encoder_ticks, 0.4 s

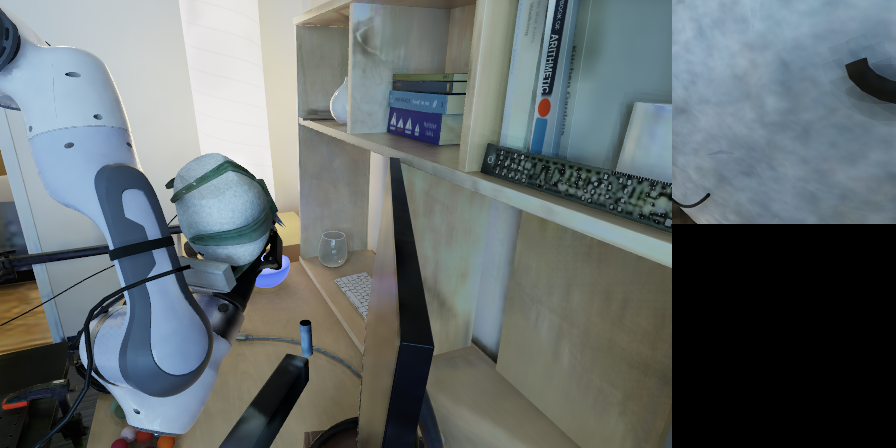R joints 13 38 -36 -138 137 46 22, 571 9 379, 58 59 56, 70 -71 4, 40. Camera 411 -650 611, 39 85 -35, 91 -42 0
2200,2479,1643,481,3603,2570,2294,40

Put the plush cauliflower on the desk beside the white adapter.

2207,2533,1603,467,3556,2590,2257,40
